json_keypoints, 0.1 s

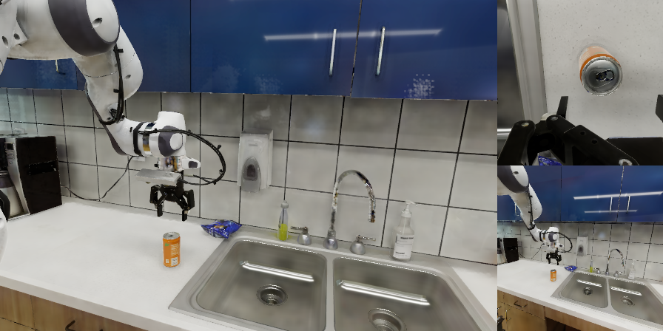R 649 89 160, 0 1 -100, 1 100 1, 86. Camera -95 -365 516, 95 26 -19, 27 -96 4
{"arm": {"points": [648.4, 88.4, 280.5, 648.2, 36.0, 160.1, 649.1, 142.4, 160.8]}}

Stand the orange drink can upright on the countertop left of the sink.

{"arm": {"points": [641.9, 89.3, 280.1, 640.5, 36.0, 160.2, 641.7, 142.4, 160.1]}}
